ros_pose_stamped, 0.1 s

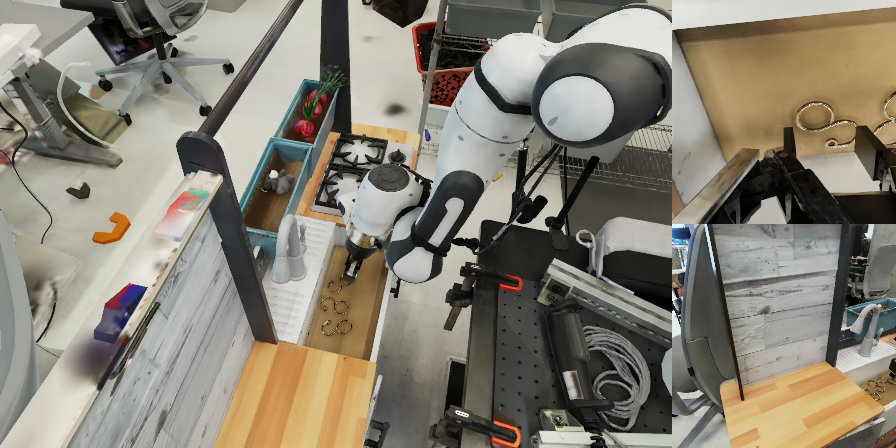R 595 -187 72, 19 -4 -98, 2 100 -4, 48. Camera 453 380 945, 19 -61 -77, -95 -30 0
pose: {position: {x: 0.5949, y: -0.1868, z: 0.0721}, orientation: {x: 0.007, y: 0.995, z: -0.022, w: 0.094}}
gripper: {position: 0.0483}

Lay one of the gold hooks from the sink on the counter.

pose: {position: {x: 0.6000, y: -0.1901, z: 0.0630}, orientation: {x: 0.014, y: 0.995, z: -0.024, w: 0.100}}
gripper: {position: 0.0478}
